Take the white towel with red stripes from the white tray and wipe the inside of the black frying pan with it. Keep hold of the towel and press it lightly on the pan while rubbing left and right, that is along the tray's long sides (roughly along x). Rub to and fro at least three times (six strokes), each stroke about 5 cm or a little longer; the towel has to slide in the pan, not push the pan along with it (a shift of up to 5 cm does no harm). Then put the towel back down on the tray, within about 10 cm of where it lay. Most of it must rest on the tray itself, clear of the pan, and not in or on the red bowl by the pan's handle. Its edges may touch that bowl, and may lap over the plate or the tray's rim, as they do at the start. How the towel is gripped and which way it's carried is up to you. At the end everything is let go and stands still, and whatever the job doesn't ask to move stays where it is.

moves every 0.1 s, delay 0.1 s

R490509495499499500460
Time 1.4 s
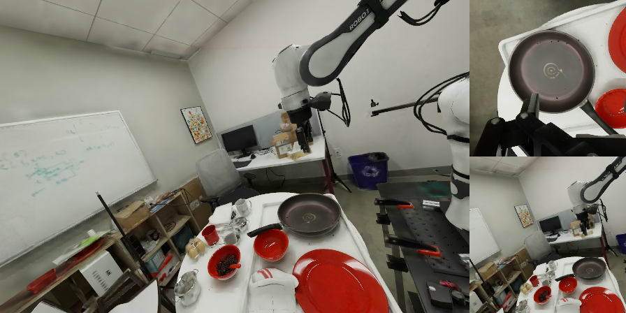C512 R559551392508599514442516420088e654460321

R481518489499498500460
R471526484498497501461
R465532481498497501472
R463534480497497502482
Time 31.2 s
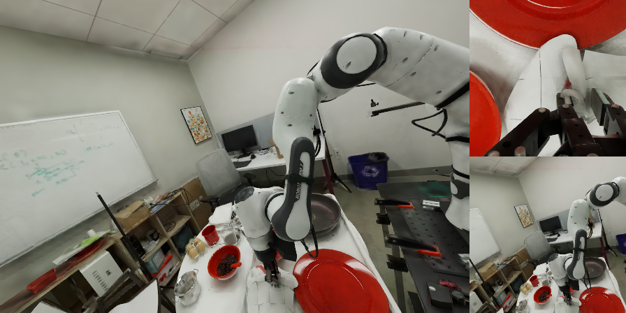C512 R487640350500600498473498404027e572495356

R490508500
R491507501
R492506500
R495505500
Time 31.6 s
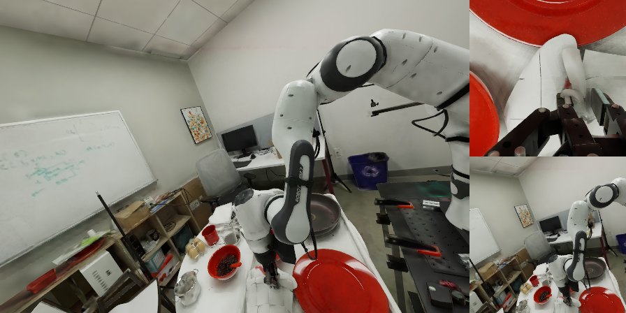C512 R486642350500600499472499404027e571497355

R497503500
hold
hold
R502499501
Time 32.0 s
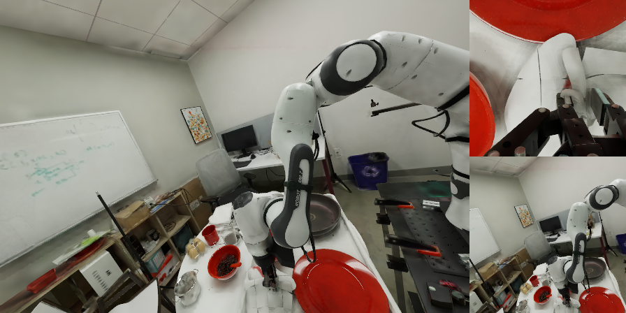C512 R484643350500600500471500404027e569498354

R502498500
R502498500
R502498500
R502498500
R502498500
R502498500
R502499500
R502498500
R502498500
R502499500
R502499500
R502499500
R502499500
R502499500
R502499500
hold
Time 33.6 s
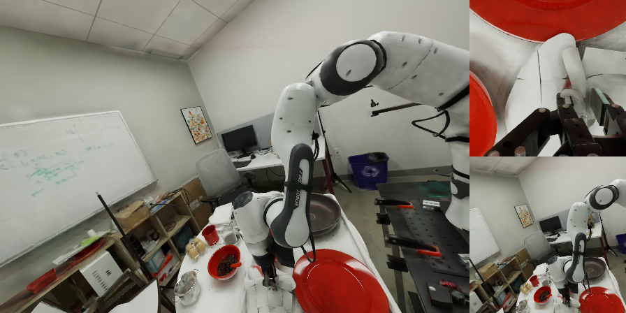C512 R484643350500600500471500404027e570498355

R501497499500499500540
R500496499500499500540
R500488499500499500540
R500481499500500500536
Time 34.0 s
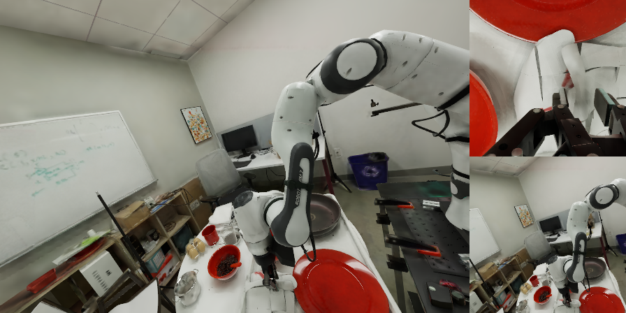C512 R485642350500600500472500404039e570497355

R501463500499500499526
R503447500499500498517
R504431500499500498508
R506422499
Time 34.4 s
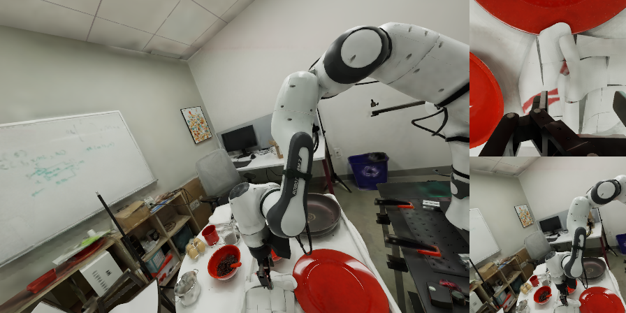C512 R483632350498600500471500404071e574492354

R508443498
R509467497
R509490496
R506503495498499497500
